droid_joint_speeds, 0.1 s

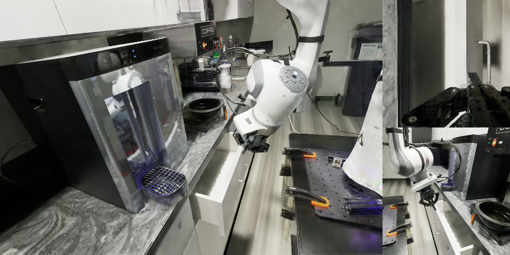R joints -27 9 20 -159 -124 155 31, 356 -50 202, 37 -35 -86, -91 7 -42, 0. Camera 278 533 626, 38 -80 -46, -92 -36 -14

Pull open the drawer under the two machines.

[0.01, 0.16, -0.02, 0.20, 0.16, 0.02, -0.19, 1.00]
